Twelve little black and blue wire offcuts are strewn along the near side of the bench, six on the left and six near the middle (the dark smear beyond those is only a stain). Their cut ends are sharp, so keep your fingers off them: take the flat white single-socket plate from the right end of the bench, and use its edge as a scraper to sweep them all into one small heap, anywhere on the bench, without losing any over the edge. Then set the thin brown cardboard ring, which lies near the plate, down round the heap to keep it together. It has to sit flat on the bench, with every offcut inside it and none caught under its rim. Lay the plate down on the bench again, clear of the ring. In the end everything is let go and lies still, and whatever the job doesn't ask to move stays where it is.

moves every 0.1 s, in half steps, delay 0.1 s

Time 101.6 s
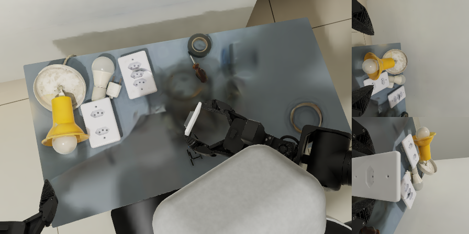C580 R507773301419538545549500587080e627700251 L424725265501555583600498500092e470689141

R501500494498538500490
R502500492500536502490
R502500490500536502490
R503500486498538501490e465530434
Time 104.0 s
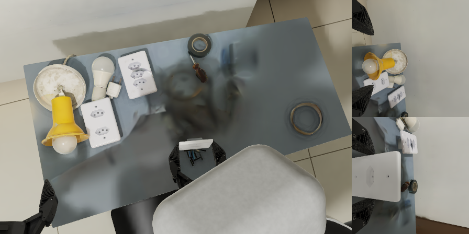C580 R512773289490538592599500510080e596716215 L424725265501555583600498500092e470689141

hold
R499494506
R499490512
R508468518
R515446522
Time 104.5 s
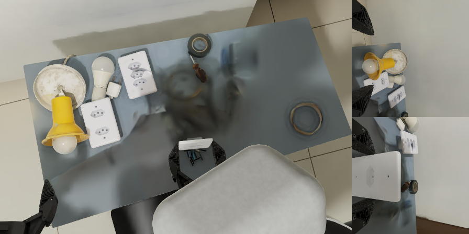C580 R512772290490539591599500511080e599715216 L424725265501555583600498500092e470689141

R533454535492492500490
R545472544482484498490
R541472543488488499490
R536478546487486501490
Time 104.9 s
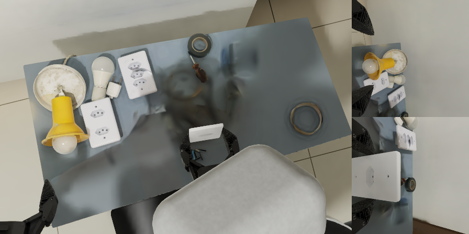C580 R519766297483548586598500519080e611711221 L424725265501555583600498500092e470689141

R541490551482482498490
R543484558489486495490
R537482559490484498490
R541490560484480496490
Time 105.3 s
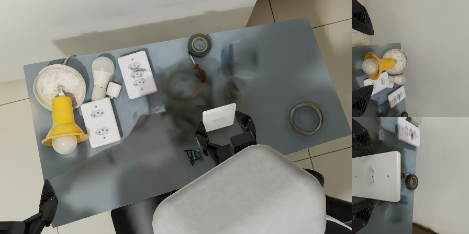C580 R526767304473560575595501532080e623705231 L424725265501555583600498500092e470689141

R540484562489486495490
R538482563491486494490e536466548
R539492557485480492490e534460554
R539486559491486494490
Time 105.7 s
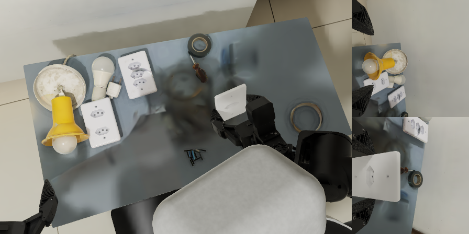C580 R535768314467571562589502545080e632697243 L424725265501555583600498500092e470689141

R538486563490484491490
R541498558482478489490
R534486562494486492490
R531488557492486490490
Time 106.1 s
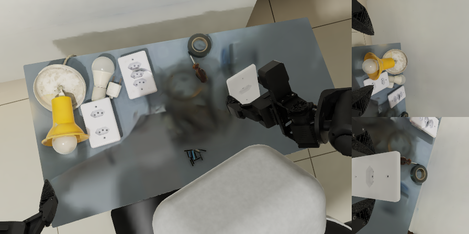C580 R542767324465578551583502555080e636689255 L424725265501555583600498500092e470689141

R532502545483476485490
R537494567486476482490
R533494560486476482490
R522496553485476484490
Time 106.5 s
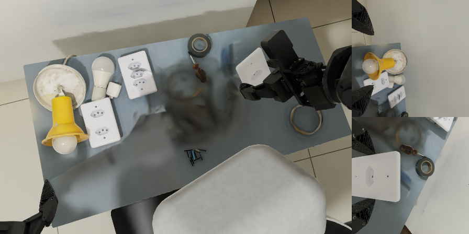C580 R549769331467589531571502570080e633686268 L424725265501555583600498500092e470689141

R521498548486476482490
R515500541486474480490
R514502536487474478490
R509504529489474479490
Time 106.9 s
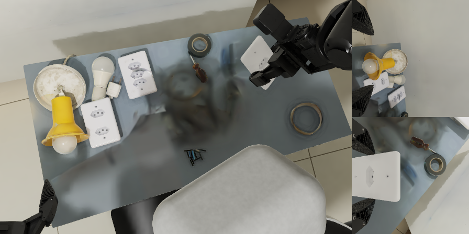C580 R554771336476596513557503582080e624684282 L424725265501555583600498500092e470689141

R510506527489474477490
R512512519490472475490
R510512519492472475490
R513512514492474473490
